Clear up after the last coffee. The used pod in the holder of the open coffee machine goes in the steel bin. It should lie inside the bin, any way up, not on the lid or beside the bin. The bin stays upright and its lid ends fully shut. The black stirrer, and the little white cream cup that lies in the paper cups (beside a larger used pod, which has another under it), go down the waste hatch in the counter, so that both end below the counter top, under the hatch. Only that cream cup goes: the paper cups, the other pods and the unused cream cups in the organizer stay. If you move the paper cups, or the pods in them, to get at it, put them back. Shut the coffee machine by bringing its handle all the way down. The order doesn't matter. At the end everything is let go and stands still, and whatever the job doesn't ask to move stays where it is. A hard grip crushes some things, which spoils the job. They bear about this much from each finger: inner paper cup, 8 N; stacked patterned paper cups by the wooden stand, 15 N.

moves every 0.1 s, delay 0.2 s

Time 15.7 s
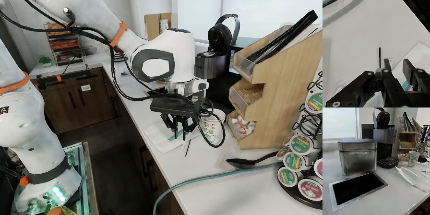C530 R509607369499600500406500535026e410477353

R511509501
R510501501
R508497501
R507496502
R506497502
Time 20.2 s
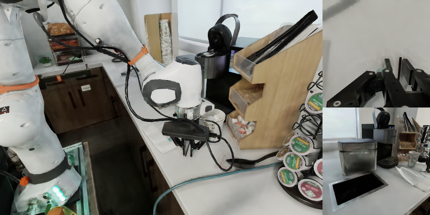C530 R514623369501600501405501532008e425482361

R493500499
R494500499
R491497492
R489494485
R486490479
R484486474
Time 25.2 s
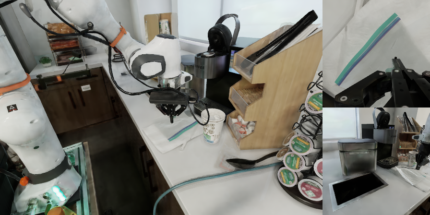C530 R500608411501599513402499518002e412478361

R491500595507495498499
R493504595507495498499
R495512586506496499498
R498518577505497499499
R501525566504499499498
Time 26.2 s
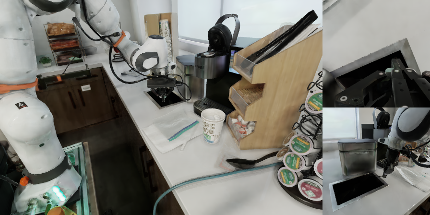C530 R492617468502598522400500507002e423487385

R505519525503501500498
R505509516503501500499
R505502509503501500534
R504499506503501500534
R502498504503501500531
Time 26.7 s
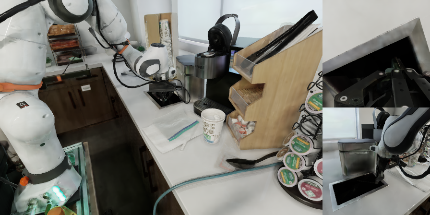C530 R493624475501598522400500507005e427492392

R502499503502501500522
R501500502502501500512
hold
hold
hold
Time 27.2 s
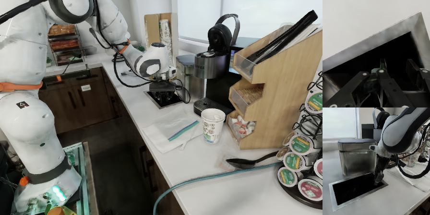C530 R493623476502597524400500509037e427493392

hold
hold
hold
hold
hold
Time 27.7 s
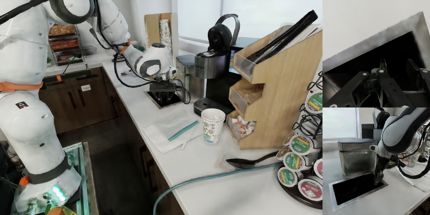C530 R494623476502597524400500509037e427493392

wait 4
R500489495500502500500
R501477491500504499500
R502457482500509499500
R502439473500513500500
R504426458499518500500
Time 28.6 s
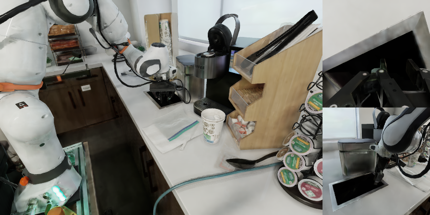C530 R495620476503597525401500510037e426491389

R505419445498521501500
R511428430497525502500
R516439420497528502500
R523456413497530502500
R528468410498531502500
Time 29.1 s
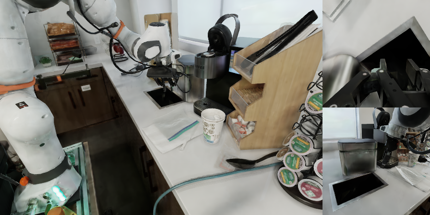C530 R503595460510596526406501534037e417482375

R531475410498532502500
R532477411498532502500
R532476413498532502500
R532475414498532502500
R532477417498531502500
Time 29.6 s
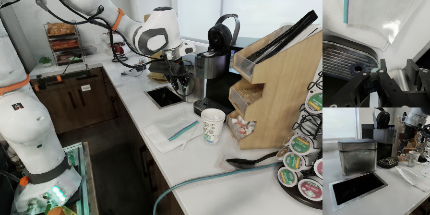C530 R518585429519596521425501566037e412478362

R532480419498529503500
R530490430498524503500
R530499440498518503500
R529511452497513502500
R530521460497509503500
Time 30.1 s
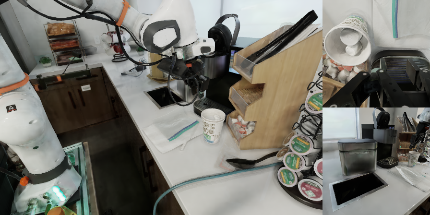C530 R531580401525596515449499586037e411477357

R528523470498506502500
R528522478498503501500
R522514487
R515507493
R511501497
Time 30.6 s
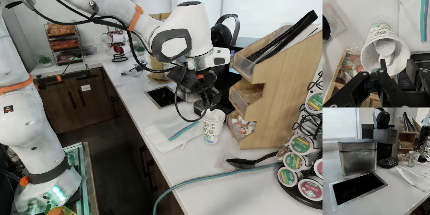C530 R538588389524596512456500590037e416478358

R508497499
R507497498
R506497498
R505498498
R503500499
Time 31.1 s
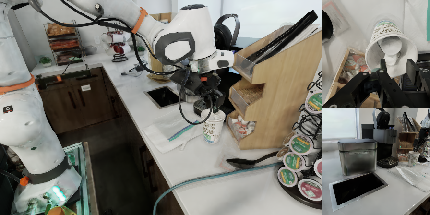C530 R541588388525596511456501590037e419479360

hold
hold
R498500501
R497500501
R497499501
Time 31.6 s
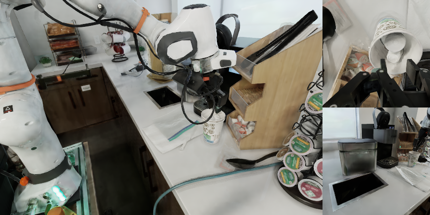C530 R542588388525596511456501590037e419479360

R498499501
R498499500
hold
hold
hold
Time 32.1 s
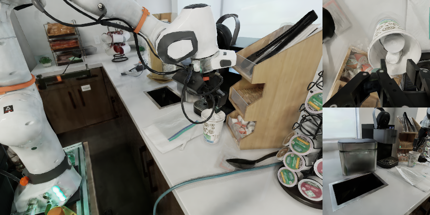C530 R541588388524597511456501590037e419479360

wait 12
R499504501
R500506502501501500500
R500507503
R502509503501502500500
R504510503
R506510503
R507512503
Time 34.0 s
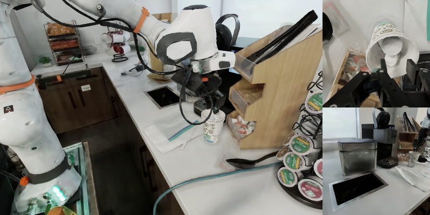C530 R540589389523597512457499590037e419479360

R509514503
R510514502
R511514502
R512514502
R512513502499501497500
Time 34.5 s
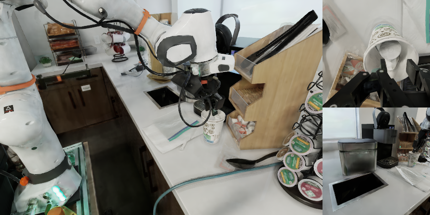C530 R540592389521597512458498591037e421480361

R512514502499501497500
R512514503
R512514503
R512514503
R512514503
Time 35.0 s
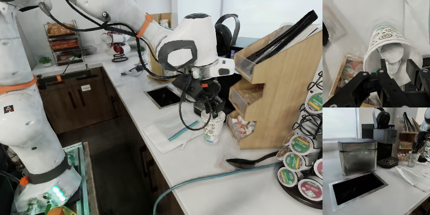C530 R540595389522597511459499591037e422481362

R512513503
R512514503
R512515503
R512515503
R511513503
